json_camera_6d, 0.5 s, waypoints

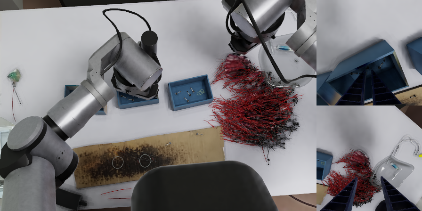R 238 -156 1037, 7 8 99, 81 -58 -1, 50. L -61 -31 1130, 0 19 98, 96 29 -6, 15. Camera 1128, 0 -19 -98
{"right": {"position": [0.238, -0.156, 1.037], "rotation": [-0.579, -0.808, 0.108, 0.812, -0.583, -0.009], "gripper": 0.050}, "left": {"position": [-0.061, -0.031, 1.130], "rotation": [0.293, -0.939, 0.182, 0.956, 0.287, -0.058], "gripper": 0.015}}

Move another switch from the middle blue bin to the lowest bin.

{"right": {"position": [0.238, -0.157, 1.037], "rotation": [-0.578, -0.809, 0.108, 0.813, -0.582, -0.010], "gripper": 0.050}, "left": {"position": [-0.063, -0.029, 1.138], "rotation": [0.294, -0.938, 0.183, 0.956, 0.289, -0.055], "gripper": 0.014}}
